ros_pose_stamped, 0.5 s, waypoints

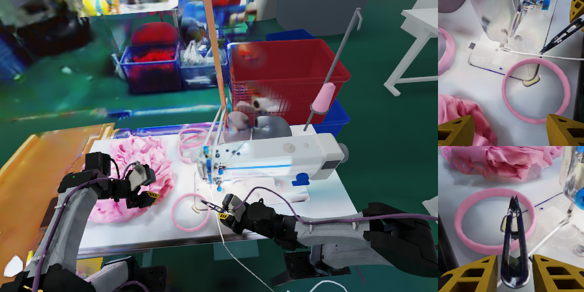R 173 -5 203, 51 75 -41, 83 -55 3, 23. L 238 219 294, 27 -72 -64, -94 -33 -4, 51. Camera -91 11 907, 62 -3 -78, -8 -100 -3
right_pose: {position: {x: 0.1732, y: -0.0051, z: 0.2034}, orientation: {x: -0.738, y: -0.403, z: -0.483, w: 0.246}}
right_gripper: {position: 0.0226}
left_pose: {position: {x: 0.2382, y: 0.2192, z: 0.2944}, orientation: {x: 0.733, y: -0.533, z: 0.355, w: 0.231}}
left_gripper: {position: 0.0514}

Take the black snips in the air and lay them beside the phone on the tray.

right_pose: {position: {x: 0.1613, y: 0.0215, z: 0.2460}, orientation: {x: -0.646, y: -0.516, z: -0.443, w: 0.346}}
right_gripper: {position: 0.0000}
left_pose: {position: {x: 0.1899, y: 0.1649, z: 0.2947}, orientation: {x: 0.649, y: -0.613, z: 0.324, w: 0.315}}
left_gripper: {position: 0.0515}
